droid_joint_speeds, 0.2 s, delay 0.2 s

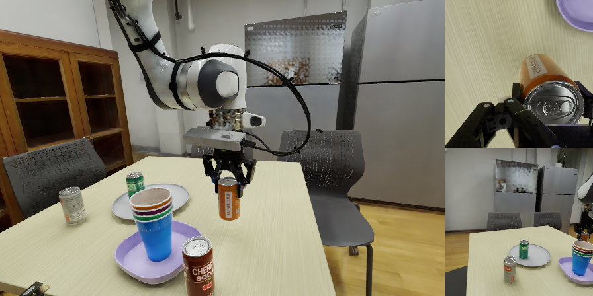R joints -28 18 6 -129 -2 148 -9, 507 -203 127, 1 1 -100, 25 97 2, 59. Camera 1 -317 384, 94 23 -26, 23 -97 -4

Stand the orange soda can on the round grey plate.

[0.29, 0.19, 0.15, 0.30, -0.10, -0.13, 0.12, 0.78]
